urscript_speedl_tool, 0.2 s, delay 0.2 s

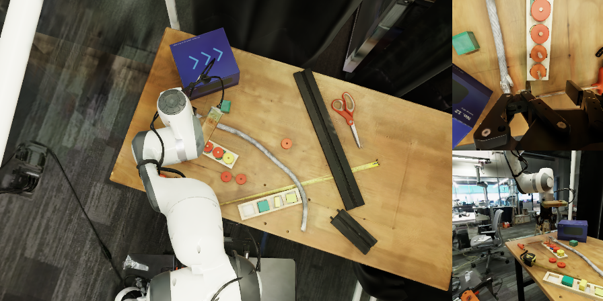R -132 1261 280, 0 100 0, -48 0 -88, 55. Camera 1374, 0 99 17, 100 0 0

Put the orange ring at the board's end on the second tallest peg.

speedl(in_tool([-0.002, -0.010, 0.095, 0.00, 0.00, 0.00]), a=5)
rq_move(84)
